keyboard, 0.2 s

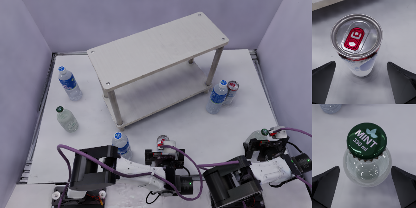R 412 862 352, -11 40 91, 99 3 11, 88. L 33 870 319, -2 30 95, 100 0 2, 88. Camera 942, 0 85 53, 100 0 0

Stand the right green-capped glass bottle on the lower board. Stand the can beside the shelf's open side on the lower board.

R> f4 w1 L> f3 w2
